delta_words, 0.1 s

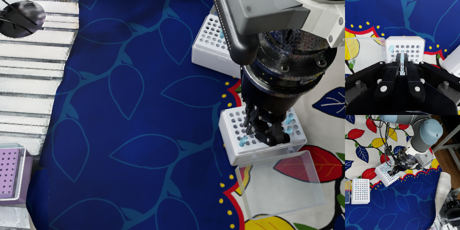R 125 487 230, 0 100 0, -21 0 98, 9. Camera 564, 0 89 45, 100 0 0

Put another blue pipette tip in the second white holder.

R up 15 near 1 tipaway 0 close 9
